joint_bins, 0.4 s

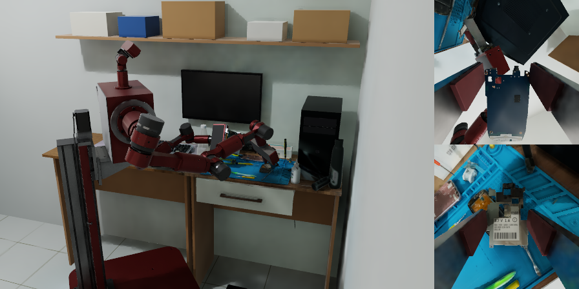R joints 157 -110 -85 -37 -2 73 5, 704 -22 61, 47 28 -84, 19 -96 -22, 51. L joints -94 -123 87 -110 -53 59 -52, 584 108 166, 69 -71 14, 32 47 83, 55. Camera -252 -1654 848, 35 87 -34, 93 -38 0

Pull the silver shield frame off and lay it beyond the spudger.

132 132 114 139 116 113 116 128 128 128 128 128 128 128 128 118
